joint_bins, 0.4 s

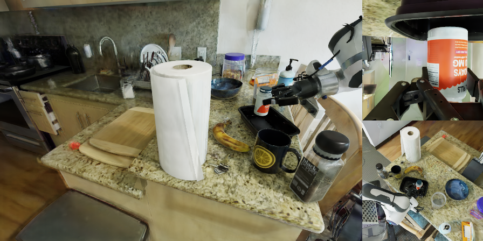R joints 31 -1 -54 -143 95 117 -141, 553 -19 101, 65 69 -32, -73 69 -1, 50. Camera 248 589 388, 69 -50 -52, -60 -80 -3

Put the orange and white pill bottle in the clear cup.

127 139 127 129 134 118 124 101
